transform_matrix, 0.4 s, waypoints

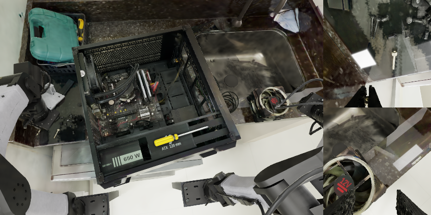R 234 -577 169, 53 -40 -75, -65 -76 -5, 43. L 286 323 77, -7 26 -96, -47 -86 -20, 6. Camera 60 -2 739, 34 -12 -93, -13 -99 8
right matrix: 0.549 -0.650 0.526 0.234 -0.514 -0.759 -0.401 -0.577 0.659 -0.050 -0.750 0.169; gripper: 0.043
left matrix: 0.880 -0.470 -0.067 0.286 -0.438 -0.859 0.264 0.323 -0.182 -0.203 -0.962 0.077; gripper: 0.006

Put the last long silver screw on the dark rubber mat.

right matrix: 0.549 -0.649 0.527 0.234 -0.513 -0.759 -0.400 -0.577 0.660 -0.051 -0.749 0.169
left matrix: 0.910 -0.414 -0.034 0.293 -0.395 -0.887 0.239 0.325 -0.129 -0.204 -0.970 0.028; gripper: 0.003
